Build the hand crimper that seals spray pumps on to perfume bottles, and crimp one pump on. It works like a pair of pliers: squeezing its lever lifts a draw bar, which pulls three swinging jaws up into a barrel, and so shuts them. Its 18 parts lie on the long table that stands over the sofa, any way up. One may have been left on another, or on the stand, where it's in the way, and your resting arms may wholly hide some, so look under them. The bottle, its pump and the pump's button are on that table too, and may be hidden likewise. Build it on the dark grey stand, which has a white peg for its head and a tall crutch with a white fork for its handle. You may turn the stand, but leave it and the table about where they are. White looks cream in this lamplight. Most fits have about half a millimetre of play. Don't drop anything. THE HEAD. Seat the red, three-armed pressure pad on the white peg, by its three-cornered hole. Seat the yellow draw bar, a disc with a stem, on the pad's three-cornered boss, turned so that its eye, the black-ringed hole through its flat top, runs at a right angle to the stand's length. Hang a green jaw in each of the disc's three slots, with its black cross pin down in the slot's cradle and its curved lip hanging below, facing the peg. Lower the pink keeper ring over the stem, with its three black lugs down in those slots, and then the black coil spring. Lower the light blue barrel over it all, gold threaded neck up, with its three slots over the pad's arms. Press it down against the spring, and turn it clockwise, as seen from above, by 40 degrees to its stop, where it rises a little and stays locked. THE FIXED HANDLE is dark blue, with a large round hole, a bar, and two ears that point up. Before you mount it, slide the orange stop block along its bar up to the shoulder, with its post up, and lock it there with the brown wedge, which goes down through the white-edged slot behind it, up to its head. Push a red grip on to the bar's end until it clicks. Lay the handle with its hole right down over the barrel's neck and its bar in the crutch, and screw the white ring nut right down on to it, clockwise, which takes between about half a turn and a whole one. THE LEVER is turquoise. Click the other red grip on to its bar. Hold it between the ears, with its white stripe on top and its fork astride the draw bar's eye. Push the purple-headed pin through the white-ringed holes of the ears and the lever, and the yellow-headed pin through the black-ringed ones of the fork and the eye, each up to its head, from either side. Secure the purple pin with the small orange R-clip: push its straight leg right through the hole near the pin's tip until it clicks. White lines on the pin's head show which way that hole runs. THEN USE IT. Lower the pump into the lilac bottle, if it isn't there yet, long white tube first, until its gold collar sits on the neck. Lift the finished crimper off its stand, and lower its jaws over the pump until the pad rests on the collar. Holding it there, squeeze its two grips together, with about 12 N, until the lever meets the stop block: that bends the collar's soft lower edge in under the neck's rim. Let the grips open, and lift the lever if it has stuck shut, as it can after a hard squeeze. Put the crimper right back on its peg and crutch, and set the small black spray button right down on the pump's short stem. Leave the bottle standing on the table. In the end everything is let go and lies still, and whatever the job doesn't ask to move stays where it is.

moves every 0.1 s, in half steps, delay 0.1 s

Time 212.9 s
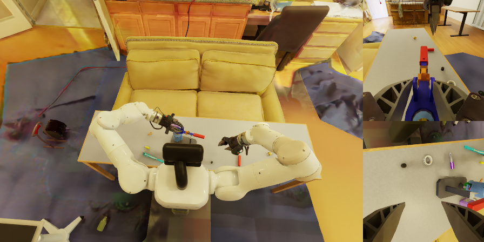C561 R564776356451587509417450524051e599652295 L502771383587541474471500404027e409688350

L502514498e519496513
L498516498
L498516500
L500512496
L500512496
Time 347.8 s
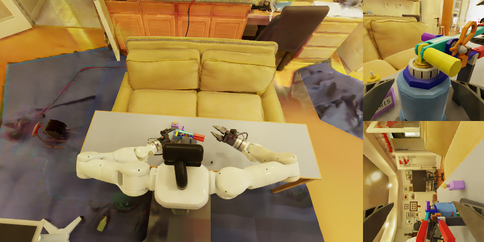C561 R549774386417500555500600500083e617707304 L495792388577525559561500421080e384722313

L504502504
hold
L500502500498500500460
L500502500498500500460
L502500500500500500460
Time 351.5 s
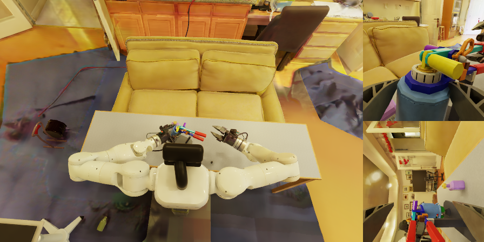C561 R549774386417500555500600500083e617707304 L495776388576527559561500421063e381713309

L516512503
L514516503
L512518503500498500490
L514518503
L516516501
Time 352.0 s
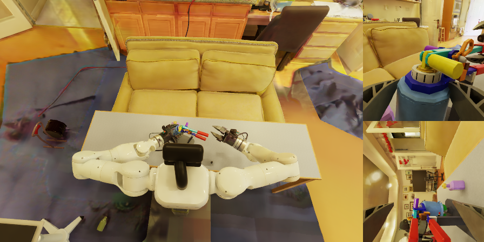C561 R549774386417500555500600500083e617707304 L499778389576525559562500421063e383717312

L516514501
L514518501
L514520503
L508520501500500498490
L500520498500500494490
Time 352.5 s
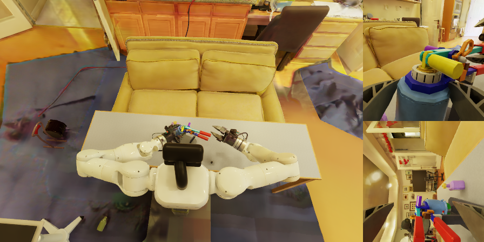C561 R549774386417500555500600500083e617707304 L503780390577524560562499421063e384721315

L492522497499500492490
L488522495501500492490
L486518495501500490490
L485518493499500490490
L487518493499500490490
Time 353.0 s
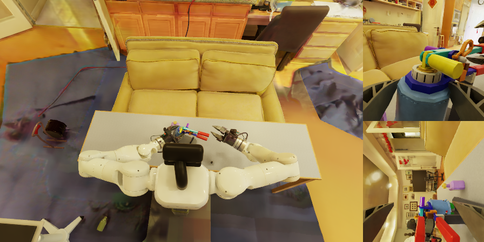C561 R549774386417500555500600500083e617707304 L500784390578516560562494422063e385724315

L487518493501500490490
L488518495501500490490
L490518495499500490490
L494514494500500494490
L493514492500500496490
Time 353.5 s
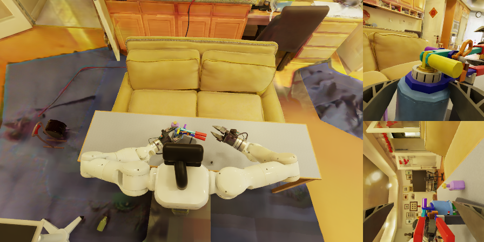C561 R549774386417500555500600500083e617707304 L497786390579508561562490422063e387727315

L493516492500500494490
L491518493499500492490
L491520493499500492490
L495516492
L500512494
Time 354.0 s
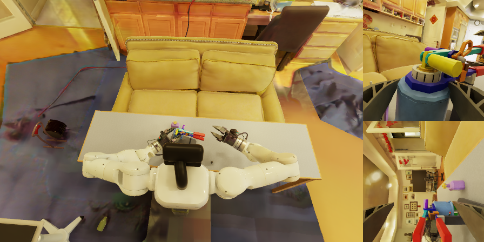C561 R549774386417500555500600500083e617707304 L495787389579502562561487422063e388729315

L502510494
L502510494
L502510494
L502510494
L502510494
L502508494
L502508496
L500506498
L500508498
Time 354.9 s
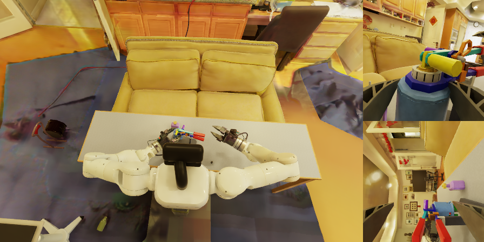C561 R549774386417500555500600500083e617707304 L496787389579501561561487422063e388729315

L498512498
L498512498
L498512496
L498512496
L496506498500500500490
L496502496504498498490
L494498498506498498490
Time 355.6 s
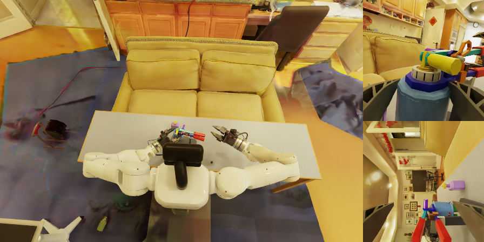C561 R549774386417500555500600500083e617707304 L496787389579500561561487422063e388730315

L494498500506498496490
L492496501506496496490
L492494503504496498490
L494490502
L494486502e495500482
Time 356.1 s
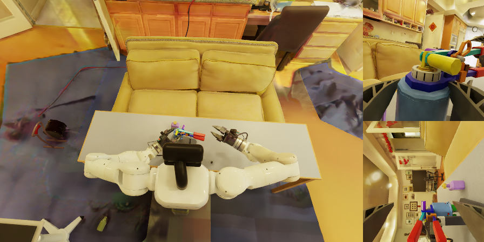C561 R549774386417500555500600500083e617707304 L496785388578495562561489422063e388731315

L494490504e495502480
L492488505
L492488505
L494492502
L496490502
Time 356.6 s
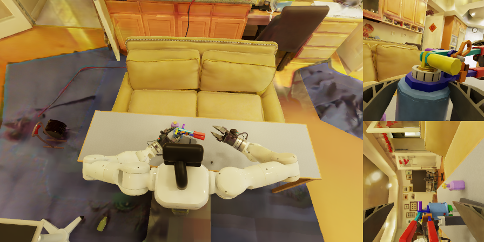C561 R549774386417500555500600500083e617707304 L496782388578495562561489422063e387730312

L494488504
L492488507
L492488507
L492488507e495498488
L494488506e497500486
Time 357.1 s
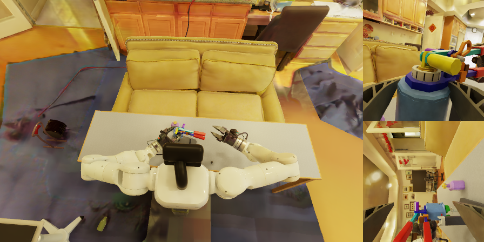C561 R549774386417500555500600500083e617707304 L496779388578495562561489422063e386729312

L500500500500500500490
L500500500
L496502502
L494500504
L494500504
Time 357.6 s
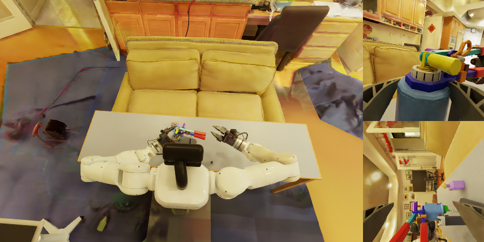C561 R549774386417500555500600500083e617707304 L497778387579495561561489421063e386729310

L494502504
L492502505
L492502505
L494502504
L496502502
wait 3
L498482502
L496462504
L497454514
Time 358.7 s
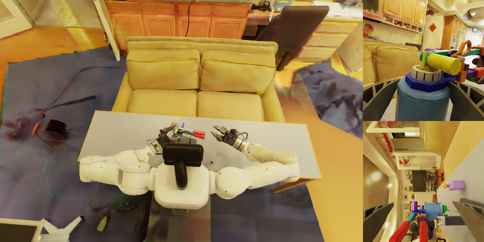C561 R549774386417500555500600500083e617707304 L495776388578496562562489422063e385728310

L497456522
L493474545
L490488563
L489498553
L489498553502498502490
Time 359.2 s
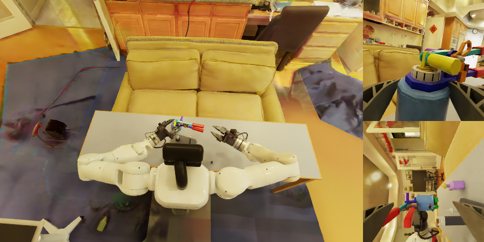C561 R549774386417500555500600500083e617707304 L493770398578495562561488422063e385725312

L492500557
L490496555
L491496545
L492498537
L494498532502498500490
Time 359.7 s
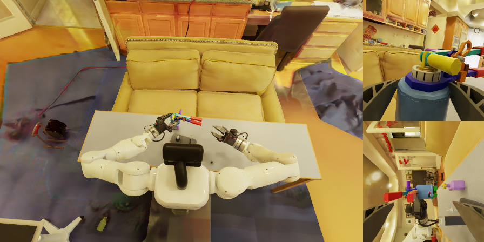C561 R549774386417500555500600500083e617707304 L491770410578495563562489422063e387727315

L496498526
L497498520
L497498518
L499498510
L498502506
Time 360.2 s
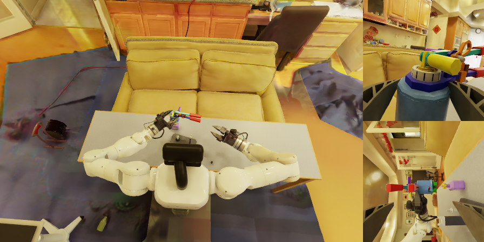C561 R549774386417500555500600500083e617707304 L489770415577495563563489423063e389729317

L500508506
L500512506
L500508504
L500506500
Le499506492
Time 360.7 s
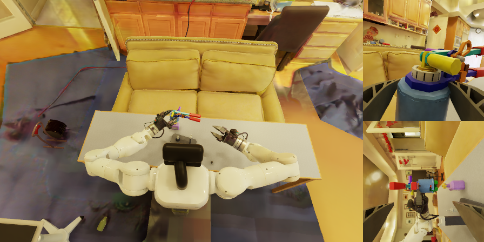C561 R549774386417500555500600500083e617707304 L489772416577495563563490423063e389730318

hold
hold
hold
hold
L504504502
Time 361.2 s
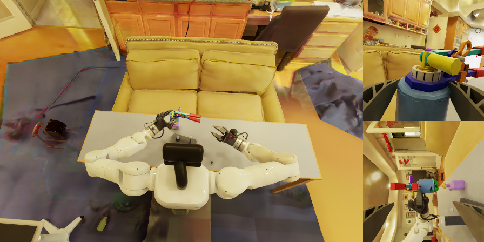C561 R549774386417500555500600500083e617707304 L489772416577495563563489423063e390731317

L506512500500504500490
L504518498
L498516500
L498514500
L500516498
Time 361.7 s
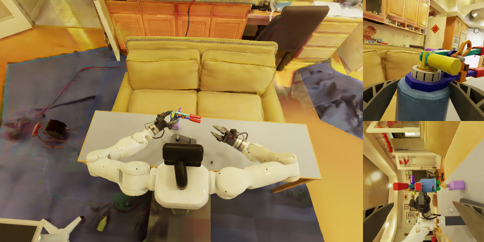C561 R549774386417500555500600500083e617707304 L490775416578494562561490422063e391733318

L500518498
L500516496
L500510496
L500506498
L502504498
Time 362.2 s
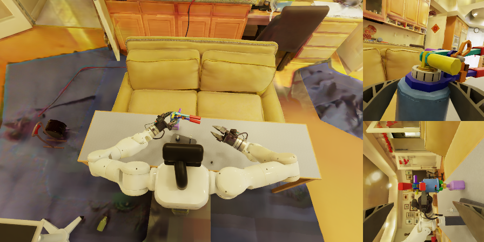C561 R549774386417500555500600500083e617707304 L490777416578495562561489422063e392734319

hold
hold
hold
hold
hold
hold
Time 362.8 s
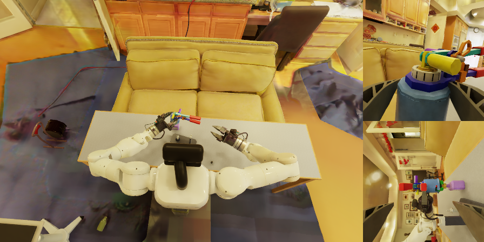C561 R549774386417500555500600500083e617707304 L490778416578495562561489422063e392734319

hold
L500502498
L500506498
L500510500
L500514500
L500516498
L498518498
L498516498
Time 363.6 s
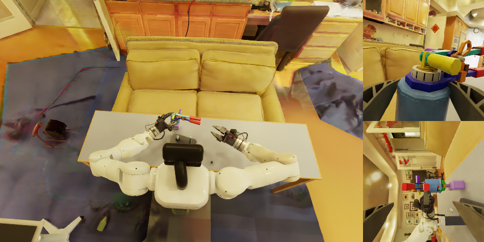C561 R549774386417500555500600500083e617707304 L490780416578494562561489422063e393736319

L500516500
L500516500
L500516498
L498516498
L500516498
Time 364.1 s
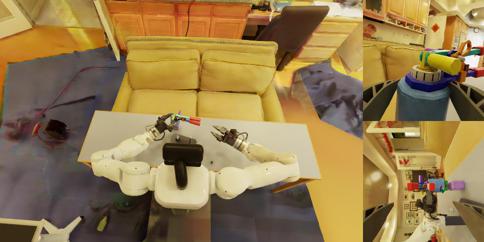C561 R549774386417500555500600500083e617707304 L490783416578494562561489422063e394738319

L500512500e506512494
L498508500e501510492
L496504500
L498504500
L498504500
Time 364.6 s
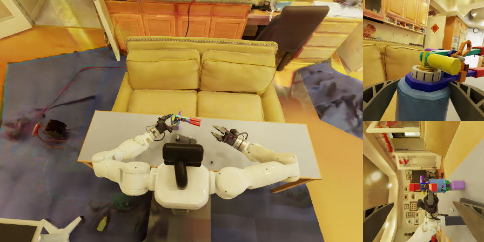C561 R549774386417500555500600500083e617707305 L490784416578494562561489421063e395739319

L498504500
L498504500
L498504500
L498504500
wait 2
R475502516
R450504533500502500500
R448502528
R448504526
R446504532
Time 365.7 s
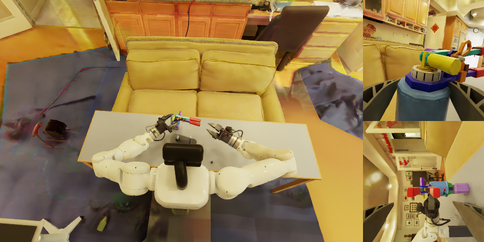C561 R541774392417500556500600500083e615708310 L490785416578494562561489421063e395739319

R452500525502500500500
R461502523
R463504520
R467500518
R475502514
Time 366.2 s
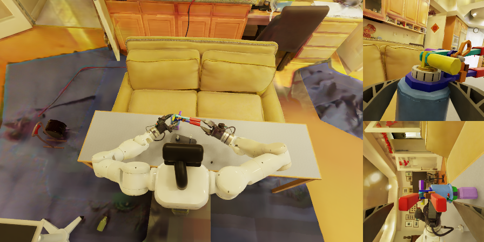C561 R530775399418499557500600501083e612709318 L490785416578494562561489421063e395739319

R486502507
R490502507
R489502509
R487502509
R489502509
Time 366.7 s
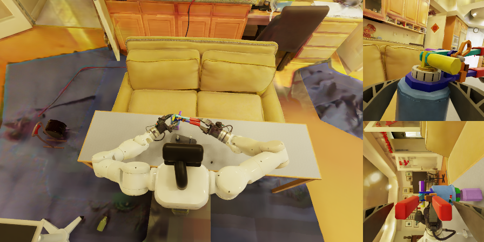C561 R526774401418499557500600501083e610710320 L490785416578494562561489421063e395739319

R491502509
R491502509
R490502507
R496502502
hold
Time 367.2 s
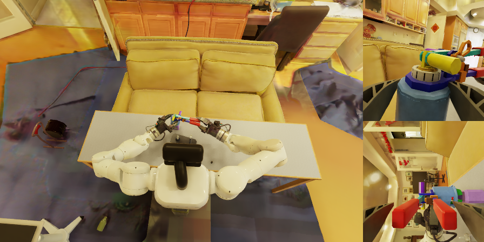C561 R524774403418499557500600501083e609710322 L490785416578494562561489421063e395739319

hold
hold
R500504500498500498489
R498504500498500498489
R498498500498500500490
hold
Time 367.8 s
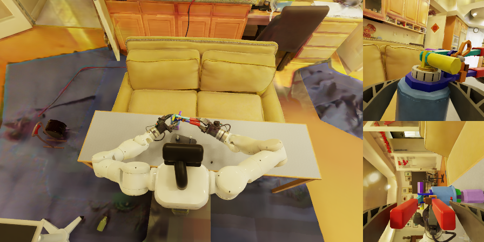C561 R524775403417500557500600500072e609710322 L490785416578494562561489421063e395739319

hold
hold
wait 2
R500500500500500500494
R500500500500500500494
hold
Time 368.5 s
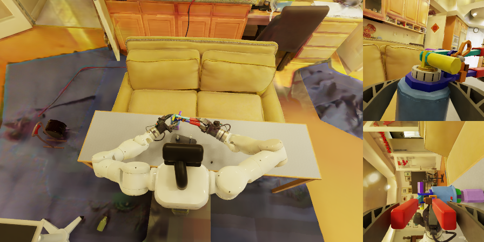C561 R524775403418501557501600499066e609710322 L490785416578494562561489421063e395739319

hold
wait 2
R500504500500500500493
R500506500500500500493
R500508500500500500489
R500508500500500500492
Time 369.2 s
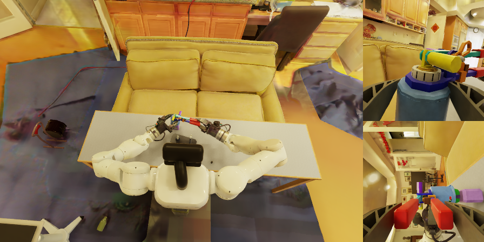C561 R524776403418501557501600499059e609710322 L490785416578494562561489421063e395739319

R500508500502500500489
R500508502502500500492
R500508502500500500489
R498508502500500500492
R498508500500500500488
